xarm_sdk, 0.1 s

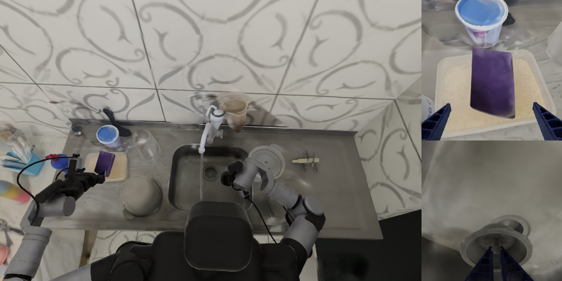R 403 -91 11, 22 15 -96, -57 82 0, 10. L 365 516 139, 77 -2 -64, -3 -100 0, 92. Camera 0 1 1128, 48 0 -88, 4 -100 2
right.set_servo_cartesian([402.8, -90.7, 11.4, -179.7, 15.7, -145.1])
right.set_gripper_position(80)
left.set_servo_cartesian([364.8, 516.0, 139.2, 179.7, -50.2, -1.4])
left.set_gripper_position(753)

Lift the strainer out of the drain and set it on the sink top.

right.set_servo_cartesian([374.5, -125.5, 43.3, -179.9, 15.9, -145.1])
right.set_gripper_position(0)
left.set_servo_cartesian([364.8, 515.8, 139.5, 179.7, -50.2, -1.4])
left.set_gripper_position(756)
